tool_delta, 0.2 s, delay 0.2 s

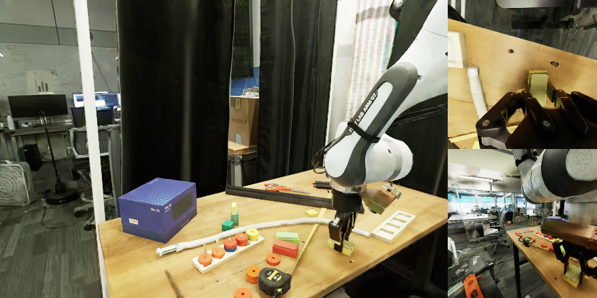R 314 432 623, 0 100 0, -73 0 -69, 32. Camera 448, -1 24 97, 100 3 0

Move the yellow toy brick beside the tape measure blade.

R501500500500500500473
